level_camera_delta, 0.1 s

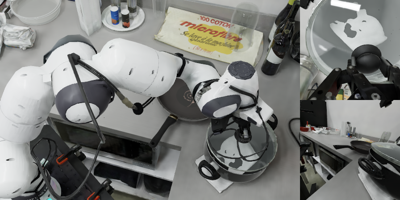R 332 968 560, 26 97 -1, 4 0 100, 47. Camera 1151, 0 81 59, 100 -1 0

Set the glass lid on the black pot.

R500512499500500500460
